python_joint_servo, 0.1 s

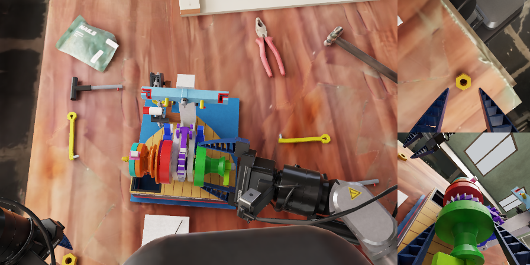R joints 3 -44 18 -118 69 -40 -41, 314 -29 136, 35 92 -16, 64 -11 76, 90. L joints -45 101 -71 -134 -87 -54 0, 160 290 42, -19 -21 -96, -77 64 1, 49. Camera 134 -7 775, 37 -3 -93, -7 -100 0
right.servo_j([0.053, -0.766, 0.311, -2.062, 1.197, -0.691, -0.717])
right.gripper.move(0.090)
left.servo_j([-0.789, 1.768, -1.243, -2.336, -1.514, -0.937, -0.006])
left.gripper.move(0.049)

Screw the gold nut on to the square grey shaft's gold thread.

right.gripper.move(0.074)
left.servo_j([-0.775, 1.739, -1.257, -2.329, -1.555, -0.923, -0.033])
left.gripper.move(0.050)
